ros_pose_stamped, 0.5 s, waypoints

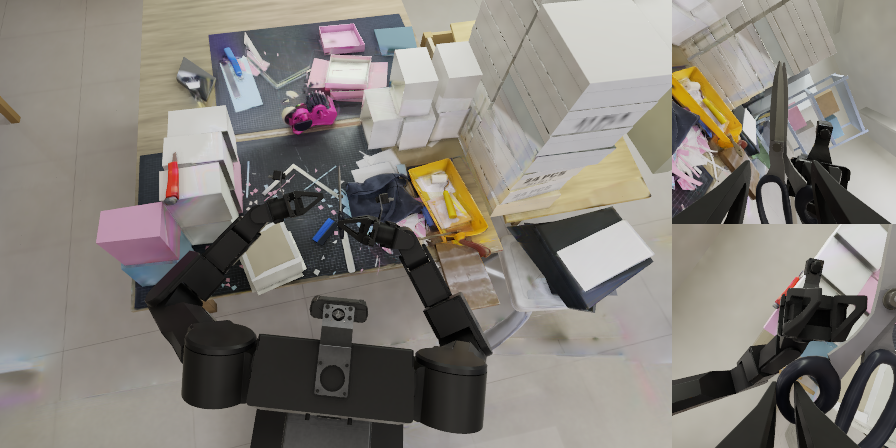R 411 14 302, 12 99 8, 60 -1 -80, 13. L 491 88 293, 39 -91 10, -46 -10 88, 45. Camera -84 -2 1266, 45 3 -89, 10 -99 2
right_pose: {position: {x: 0.4109, y: 0.0142, z: 0.3025}, orientation: {x: -0.656, y: -0.173, z: -0.270, w: 0.683}}
right_gripper: {position: 0.0128}
left_pose: {position: {x: 0.4914, y: 0.0885, z: 0.2929}, orientation: {x: 0.669, y: -0.026, z: 0.319, w: 0.671}}
left_gripper: {position: 0.0445}

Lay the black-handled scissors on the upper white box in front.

right_pose: {position: {x: 0.4078, y: 0.0165, z: 0.3007}, orientation: {x: -0.653, y: -0.170, z: -0.266, w: 0.688}}
right_gripper: {position: 0.0000}
left_pose: {position: {x: 0.4965, y: 0.0759, z: 0.2833}, orientation: {x: 0.646, y: -0.030, z: 0.325, w: 0.690}}
left_gripper: {position: 0.0459}
